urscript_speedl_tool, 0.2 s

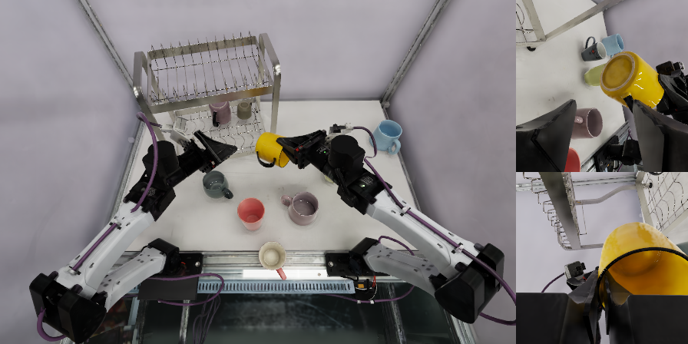R 56 537 406, -59 16 79, 9 99 -13, 6. L -101 567 394, 64 18 75, 48 -85 -22, 60. Camera 848, -2 87 50, 100 2 0

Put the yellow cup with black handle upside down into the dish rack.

speedl(in_tool([-0.001, -0.004, -0.003, 0.02, -0.01, 0.02]), a=5) # right
rq_move(255) # right
speedl(in_tool([-0.050, 0.156, -0.016, -0.01, -0.58, -1.30]), a=5) # left
rq_move(85) # left
